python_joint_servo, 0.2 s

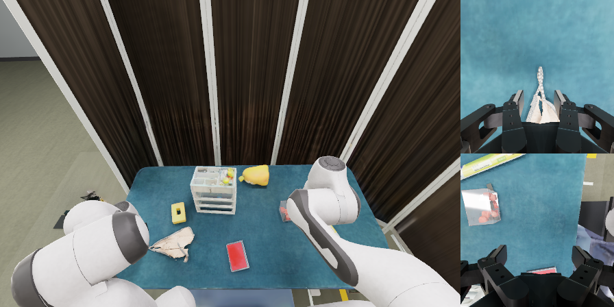R joints 6 -42 -5 -154 -3 113 48, 325 -246 308, 0 0 -100, -100 -1 0, 85. L joints 39 4 -10 -158 4 161 -110, 343 439 63, 0 1 -100, 100 1 0, 40. Camera -62 26 1079, 70 0 -72, -1 -100 -2
right.servo_j([0.098, -0.732, -0.082, -2.696, -0.060, 1.969, 0.841])
right.gripper.move(0.085)
left.servo_j([0.685, 0.064, -0.174, -2.753, 0.072, 2.818, -1.918])
left.gripper.move(0.040)

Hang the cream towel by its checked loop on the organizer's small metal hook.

right.servo_j([0.098, -0.732, -0.082, -2.696, -0.059, 1.969, 0.841])
left.servo_j([0.680, 0.153, -0.158, -2.731, 0.109, 2.882, -1.952])
